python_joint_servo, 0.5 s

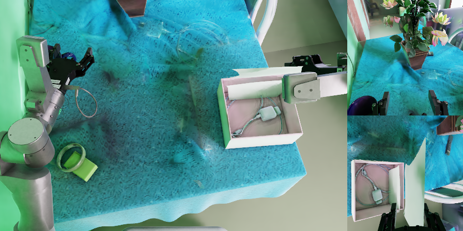R joints 123 74 -116 -106 25 13 54, 485 -252 287, 48 38 -79, 84 7 54, 46. L joints -11 11 0 -117 -10 53 -3, 573 240 258, 96 -12 -26, -13 -99 -2, 70. Camera 155 -1 860, 39 0 -92, 0 -100 0
right.servo_j([2.144, 1.283, -2.023, -1.851, 0.429, 0.228, 0.951])
right.gripper.move(0.046)
left.servo_j([-0.188, 0.197, 0.009, -2.049, -0.177, 0.922, -0.052])
left.gripper.move(0.070)

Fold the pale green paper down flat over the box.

right.servo_j([2.114, 1.599, -2.087, -2.153, 0.250, 0.222, 0.848])
right.gripper.move(0.047)
